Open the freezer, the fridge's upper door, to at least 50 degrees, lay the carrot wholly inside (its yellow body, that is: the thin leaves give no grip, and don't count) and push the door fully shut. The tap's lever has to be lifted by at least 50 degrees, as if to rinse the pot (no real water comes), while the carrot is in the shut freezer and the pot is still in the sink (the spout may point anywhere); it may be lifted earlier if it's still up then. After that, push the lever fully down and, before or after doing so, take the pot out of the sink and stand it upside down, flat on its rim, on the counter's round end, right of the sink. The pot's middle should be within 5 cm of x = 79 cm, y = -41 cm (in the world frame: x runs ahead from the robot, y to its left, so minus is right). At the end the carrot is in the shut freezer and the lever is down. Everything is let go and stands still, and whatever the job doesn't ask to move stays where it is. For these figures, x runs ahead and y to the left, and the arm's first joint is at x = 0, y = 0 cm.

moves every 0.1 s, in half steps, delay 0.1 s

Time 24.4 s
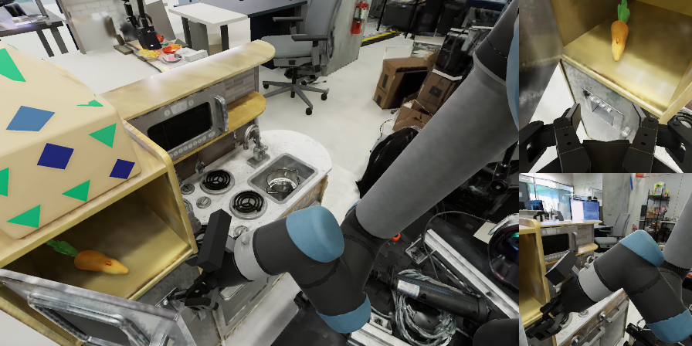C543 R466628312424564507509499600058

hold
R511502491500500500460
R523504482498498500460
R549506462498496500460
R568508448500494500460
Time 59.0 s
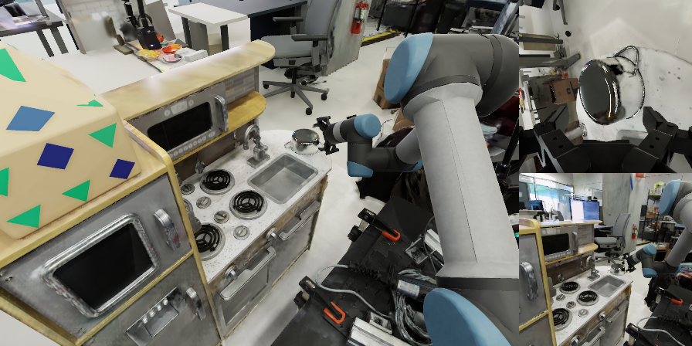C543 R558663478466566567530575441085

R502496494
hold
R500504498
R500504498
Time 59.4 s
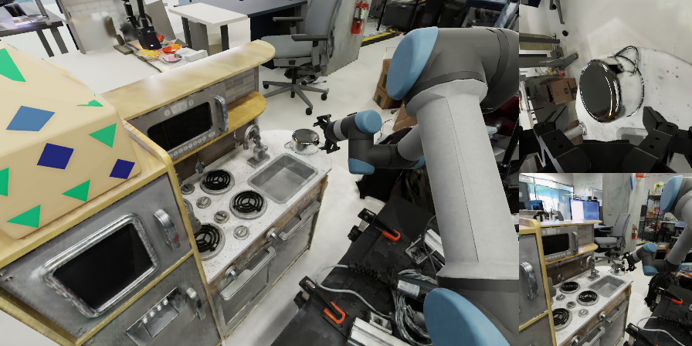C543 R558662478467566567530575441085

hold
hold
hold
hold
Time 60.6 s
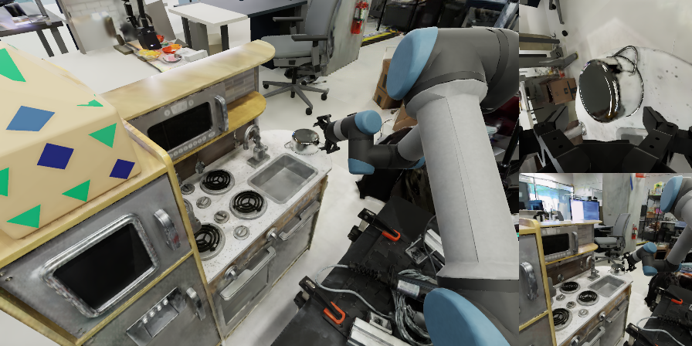C543 R558662478467567567530575440085

done
